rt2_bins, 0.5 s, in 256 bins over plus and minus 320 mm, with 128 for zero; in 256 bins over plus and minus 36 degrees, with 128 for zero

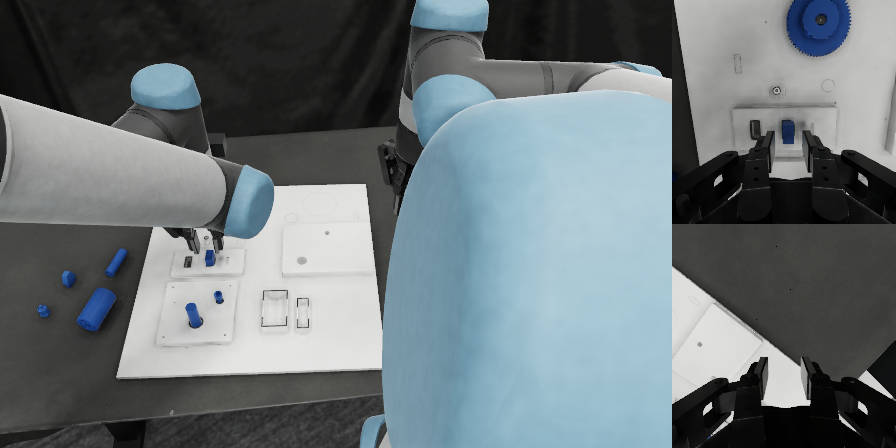R 385 -183 173, -2 4 -100, -83 -56 -1, 30. L 465 122 63, 0 0 -100, -10 -99 0, 26. Camera -130 2 726, 67 -10 -74, -15 -99 0

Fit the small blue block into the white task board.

0 126 128 128 128 127 128 164 128 128 128 128 128 128 176
